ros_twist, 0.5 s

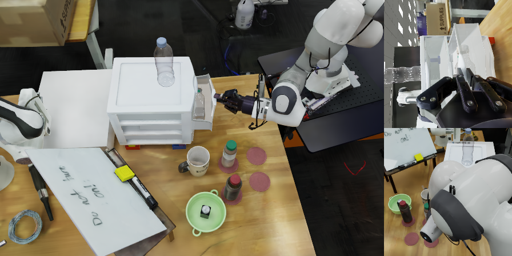R 541 26 207, 72 -68 -18, -13 12 -98, 12. Camera 888 728 1255, -16 -49 -86, -95 32 0

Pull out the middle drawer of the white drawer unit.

twist: {linear: {x: -0.176, y: 0.055, z: -0.001}, angular: {x: 0.00, y: 0.00, z: 0.00}}
gripper: {position: 0.000}
